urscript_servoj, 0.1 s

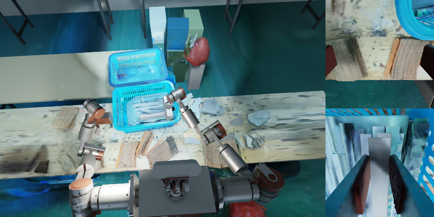R joints 161 -110 -113 -41 13 99 114, 600 -5 172, 22 6 -97, -97 -12 -22, 18. L joints -130 -75 113 -114 -41 139 -43, 473 428 261, 2 0 -100, 0 -100 0, 84. Camera -82 42 1402, 51 -1 -86, -6 -100 -2
servoj([2.8168, -1.9126, -1.9654, -0.7113, 0.2264, 1.7270, 1.9868]) # right
rq_move(201) # right
servoj([-2.2633, -1.3174, 1.9642, -1.9833, -0.7069, 2.4330, -0.7526]) # left
rq_move(0) # left

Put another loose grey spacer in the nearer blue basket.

servoj([2.8066, -1.9121, -1.9689, -0.7024, 0.2248, 1.7126, 1.9870]) # right
rq_move(215) # right
